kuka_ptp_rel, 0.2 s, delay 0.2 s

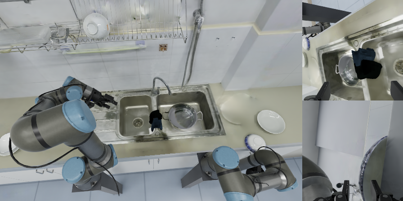R joints -173 -206 -79 5 235 -19, 72 -790 -11, 60 -10 80, 79 -13 -60, 34. L joints -69 -93 -124 -83 53 -135, 399 220 309, -18 -68 -71, 17 69 -71, 88. Camera -175 3 1266, 53 -3 -85, -8 -100 -1

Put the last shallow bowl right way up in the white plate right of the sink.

R: PTP_REL {A1 0.58, A2 0.47, A3 -0.75, A4 -0.07, A5 0.42, A6 -0.67}
R: GRIP(0.0)
